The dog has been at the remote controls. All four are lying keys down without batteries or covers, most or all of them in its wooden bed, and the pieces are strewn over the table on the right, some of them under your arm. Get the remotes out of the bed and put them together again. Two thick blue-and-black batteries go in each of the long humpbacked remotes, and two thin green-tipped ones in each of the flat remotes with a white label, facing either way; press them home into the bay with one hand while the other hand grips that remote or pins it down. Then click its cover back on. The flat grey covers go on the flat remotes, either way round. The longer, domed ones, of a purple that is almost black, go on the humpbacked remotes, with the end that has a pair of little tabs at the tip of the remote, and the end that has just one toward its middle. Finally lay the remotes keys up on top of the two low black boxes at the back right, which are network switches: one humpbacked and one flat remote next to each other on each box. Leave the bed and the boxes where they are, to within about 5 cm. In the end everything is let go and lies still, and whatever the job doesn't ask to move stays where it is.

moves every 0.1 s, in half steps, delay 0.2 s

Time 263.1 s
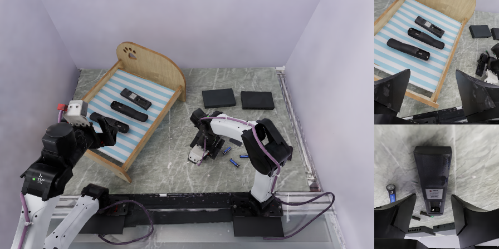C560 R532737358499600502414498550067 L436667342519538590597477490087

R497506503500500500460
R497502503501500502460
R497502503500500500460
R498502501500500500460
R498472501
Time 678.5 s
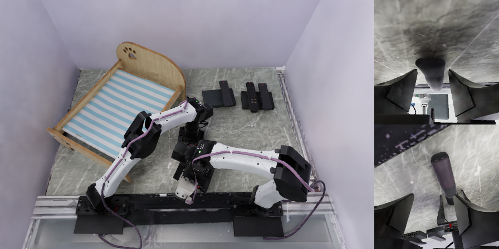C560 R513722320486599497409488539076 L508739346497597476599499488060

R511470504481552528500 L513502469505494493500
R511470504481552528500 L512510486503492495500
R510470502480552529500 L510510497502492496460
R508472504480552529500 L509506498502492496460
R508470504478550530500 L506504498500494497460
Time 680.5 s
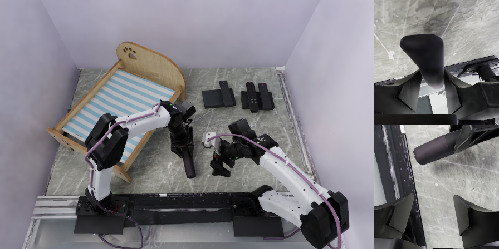C560 R530710324433574504515508599076 L506724339531594485595470509041

R494454515474532541500 L524418537506480434490
R493454516474530541500 L524416537506482434490
R492452519473528543500 L526414538507486433490
R492452519471528544500 L524414540509488431490
R493452521472526545500 L524412540512492429490
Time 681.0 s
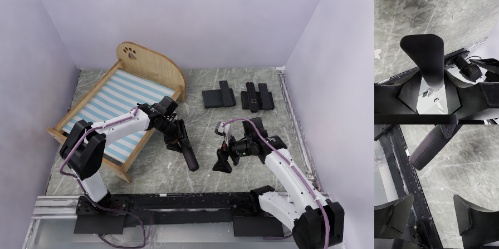C560 R533706327421561511538532587076 L506714343561579495578442524041

R495452522472526545500 L521408542515496429490
R493452526471524547500 L519406543519500428490
R491450530470522545500 L519402543521502427490
R492448535470520545500 L514402543525506426490
R493446536471520547500 L510400541529510428490
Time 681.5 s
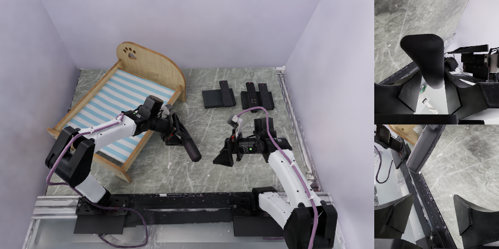C560 R534701331413546518545557569076 L507705348583555504552419528041

R496446539471518547500 L507398541533516430490
R497444544471516547500 L504402540537520431490
R496440549471514547500 L501426540540524437490
R499440552471514547500 L494452538542526443490
R500436557470512545500 L492468525534520460490
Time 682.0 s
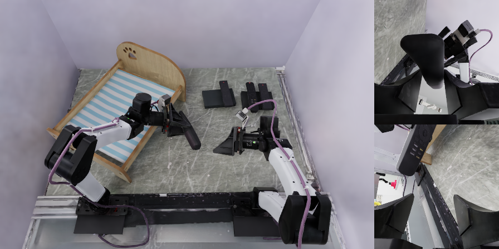C560 R534697337408530524538581545076 L508692355598521507519403517041

R503434564468508544500 L492472512529514472490
R504430572470506542500 L494468502523510481490
R506430572469506541500 L496474501520506487490
R509428575469504538500 L497488505514504492490
R513424577469502535500 L496496508511502494490
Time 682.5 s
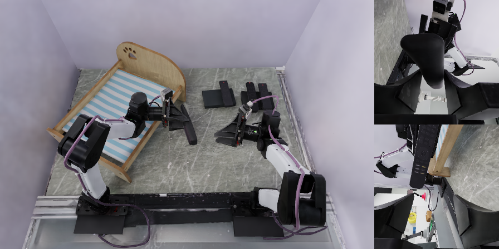C560 R533692348405514528519597517076 L508689358600501500501400506041

R492442535483500524500 L496500511507500497490
R476452499501500514500 L497502513
R463460470515500506500 L499500511
R470472473517502502500 L501496507
R477480480516504500500 L504496505
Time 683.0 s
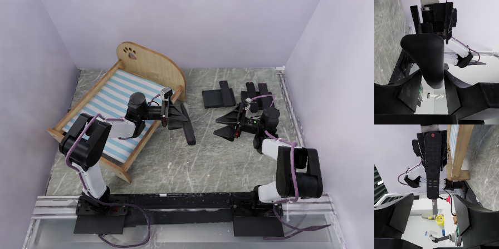C560 R532688355404504527502600494076 L507688359600498498498400501041

R481484489516508500500 L504496505
R480490488513508500500 L503496503
R480490488513506500500 L503496503
R486486496514506502500
R489484499516506500500
